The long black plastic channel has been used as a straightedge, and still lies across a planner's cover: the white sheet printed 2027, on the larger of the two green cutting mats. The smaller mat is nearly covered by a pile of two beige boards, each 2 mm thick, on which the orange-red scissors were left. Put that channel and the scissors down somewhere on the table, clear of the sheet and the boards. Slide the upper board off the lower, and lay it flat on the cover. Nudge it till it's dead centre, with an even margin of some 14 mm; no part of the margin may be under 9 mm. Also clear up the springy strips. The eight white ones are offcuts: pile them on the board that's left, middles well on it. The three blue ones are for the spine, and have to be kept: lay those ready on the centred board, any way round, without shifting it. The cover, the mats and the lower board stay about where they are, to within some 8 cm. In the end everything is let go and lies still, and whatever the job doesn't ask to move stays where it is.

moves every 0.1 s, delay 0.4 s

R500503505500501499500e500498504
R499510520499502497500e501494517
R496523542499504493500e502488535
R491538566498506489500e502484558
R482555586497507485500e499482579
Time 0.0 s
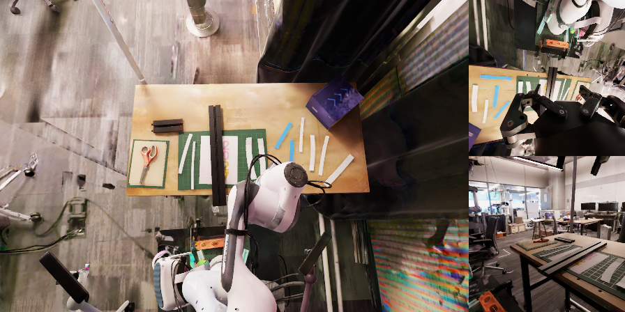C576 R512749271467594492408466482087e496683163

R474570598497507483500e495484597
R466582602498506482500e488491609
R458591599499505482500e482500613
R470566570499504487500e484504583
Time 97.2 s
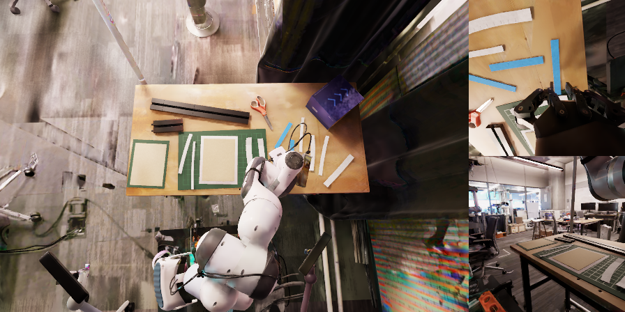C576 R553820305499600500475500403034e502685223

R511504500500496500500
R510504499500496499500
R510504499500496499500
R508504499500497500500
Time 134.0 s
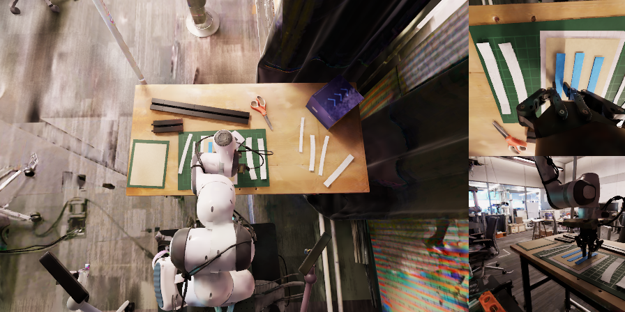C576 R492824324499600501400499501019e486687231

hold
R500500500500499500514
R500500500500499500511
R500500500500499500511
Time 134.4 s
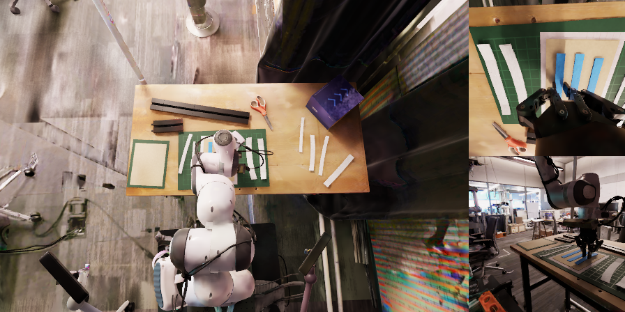C576 R492824324499600500400499501019e486687231

hold
R505487500500500500514
R510474501500500500514
R524473502500500500511
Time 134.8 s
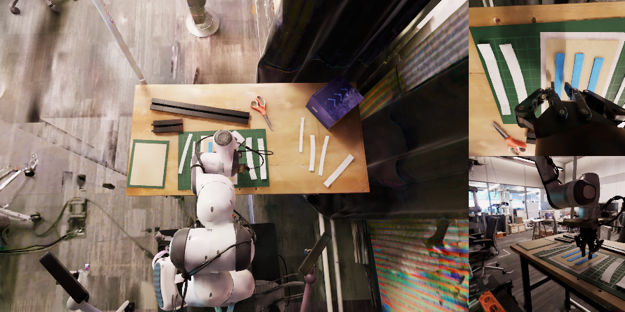C576 R492824324500600500400500500028e486687231

R536477501
R545484500501500501500
R549492500
R549495500
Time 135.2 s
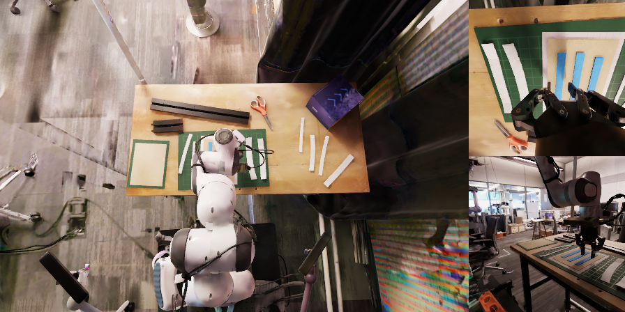C576 R493822325500600499400500501043e487686230

R547497502500499501500
R531499502
R531501504
R533503505500500502500
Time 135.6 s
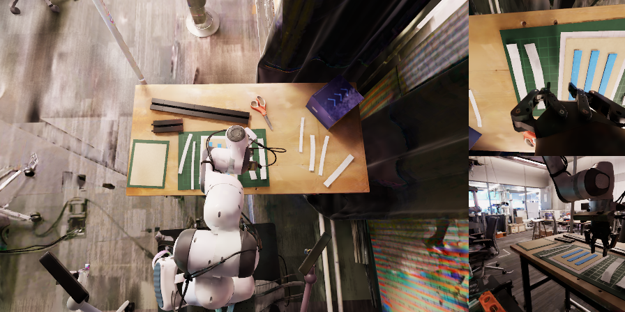C576 R507817326501600500400501503044e489686229

R541503506
R532503505
R533503506500500503500
R534503507501499503500
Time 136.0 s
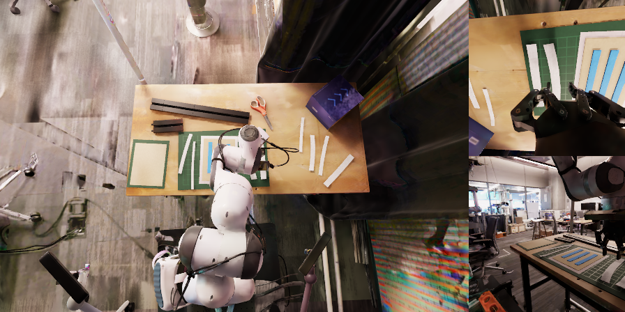C576 R519816326502600500400502504044e492686229

R540502508501499503500
R531502506501499503500
R533502506
R535503507501500503500
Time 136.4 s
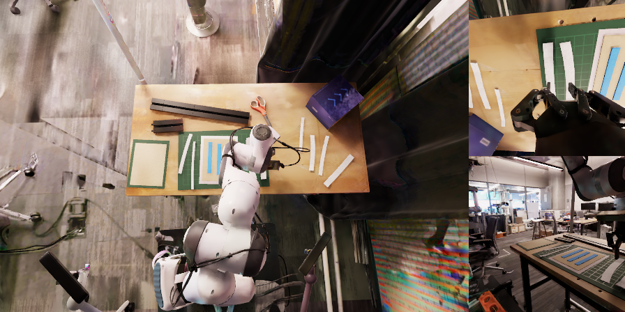C576 R531817327502600499400502505044e495688232

R541503508
R531503507
R533503507
R535503508501500503500
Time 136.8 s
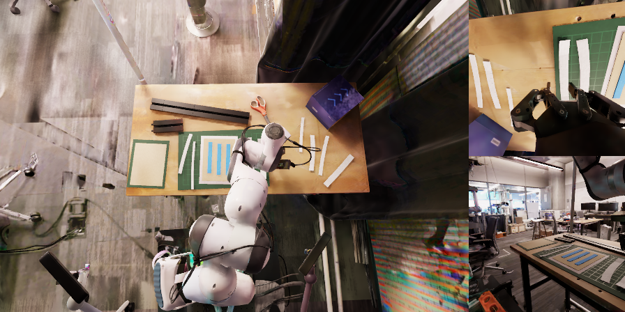C576 R541816328502600499400502506044e497690235

R541503508
R532503507
R534504508
R536504509501500503500
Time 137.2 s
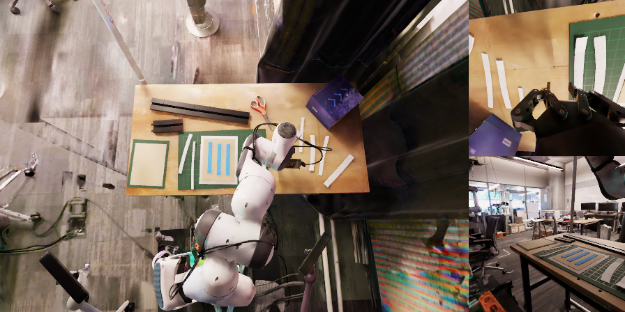C576 R552816328502600499400502507044e501692238

R542503509
R533503508
R535504508
R537504509
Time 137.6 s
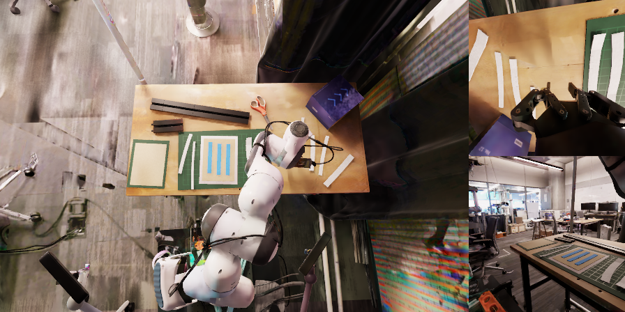C576 R563816329502600499400502508044e504695241

R543504510502500502500
R533504509502500502500
R533508509502499503500
R529510509502499503500
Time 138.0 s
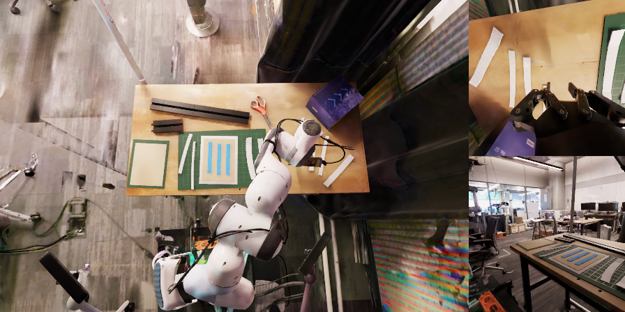C576 R576816330502600498400502509044e509700244

R529511509502499503500
R527511508502499503500
R523510508502499503500
R518510508503499503500
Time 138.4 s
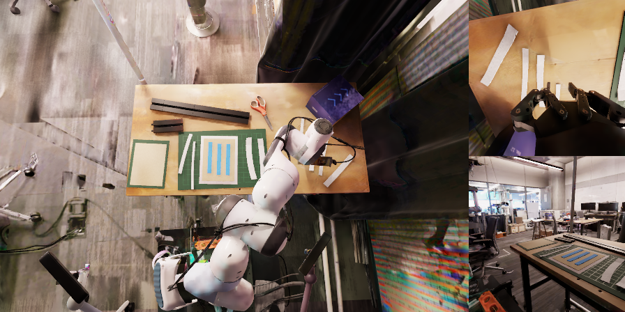C576 R585817331502600498401502510044e513704247

R513510508503498503500
R510510507503498503500
R508510506503498503500
R508509505503499503500
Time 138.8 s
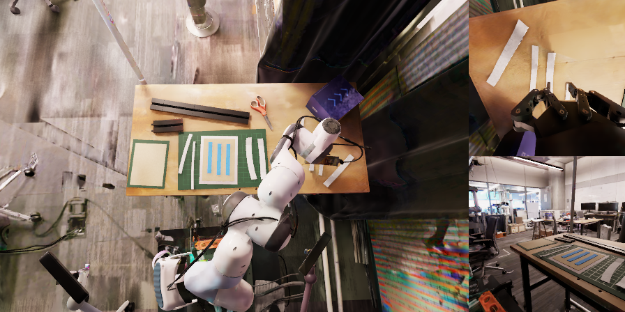C576 R593819332502600498401502511044e517708250

R508509505503499503500
R507508505503499503500
R505506505503498503500
R502505505503498503500
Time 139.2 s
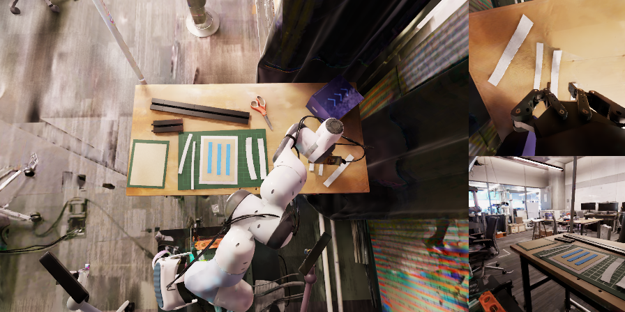C576 R596821333502600498401503511044e519711251

R500504504503498503500
R499503504503499504500
R499502503503499504500
R499502503503499503500
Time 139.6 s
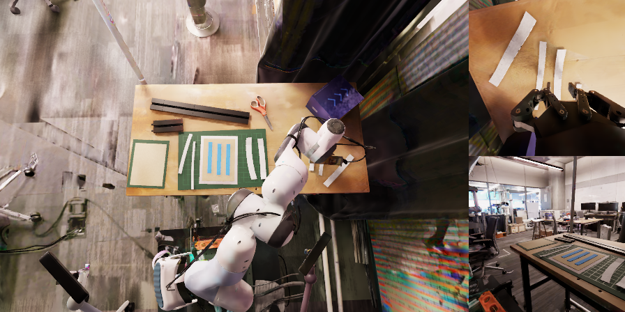C576 R598823333503600498401503511044e520713252

R500502503502499503500
R500502502
R500502502
hold
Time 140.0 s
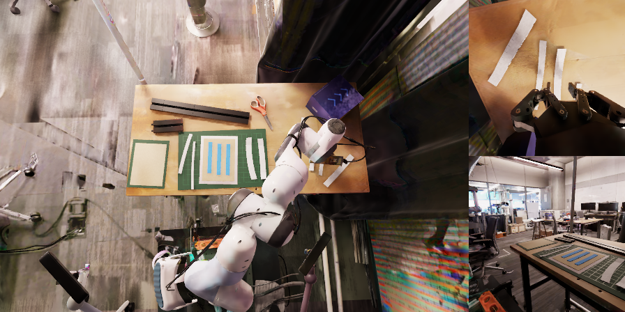C576 R598823334502600498401502510044e520714252

hold
hold
hold
hold
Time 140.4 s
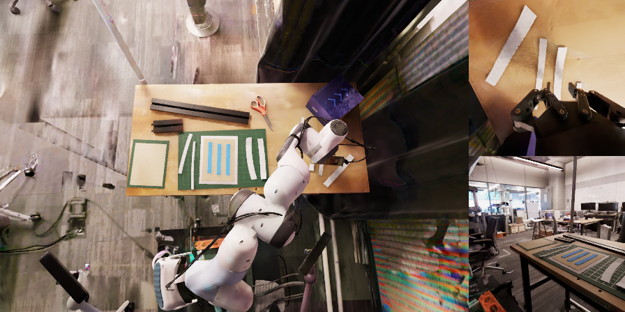C576 R599823334499600500400499510044e521714252

hold
R501506499
R502512499
R502514500
R503514500
R503512502
R504510503
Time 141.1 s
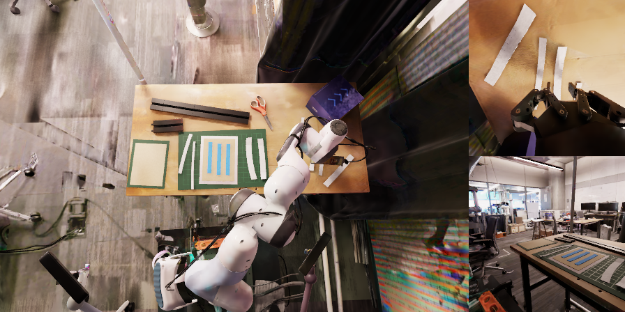C576 R598824334499600500400499510044e522715252

R504508504
R504507504502500498500
R504507504503500498500
R504507504503500498500
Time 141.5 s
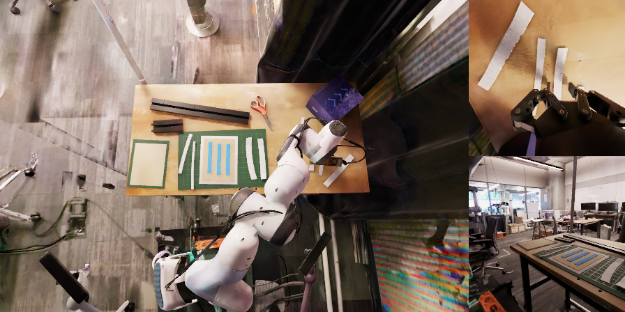C576 R598828333498600498401498510044e522716253

R503507503502500498460
R503507502502499498460
R502508501501499499460
R501508501501499499469
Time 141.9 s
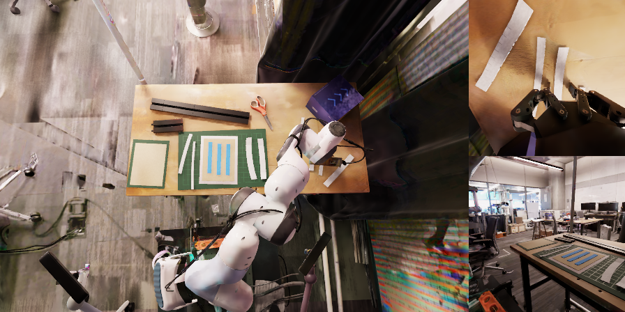C576 R598829334498600498401498510044e522717253

R500509500501499499478
R500509500501500499480
R500493500501500499480
R500478500501500499480
